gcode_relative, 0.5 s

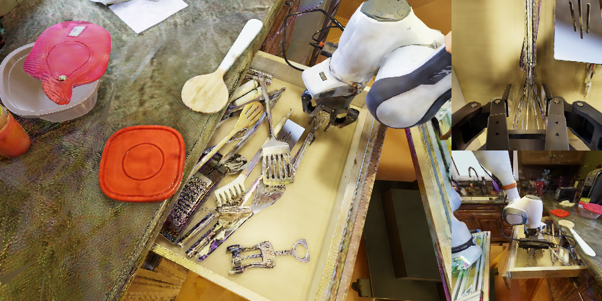R 371 -131 -131, 0 -1 -100, 89 -45 1, 40. Camera 593 288 514, 3 -45 -89, -100 -7 0

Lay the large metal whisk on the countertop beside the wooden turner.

G91 G1 X-0.5 Y0.1 Z0.1 A0.0 B0.1 C0.2 S0.0
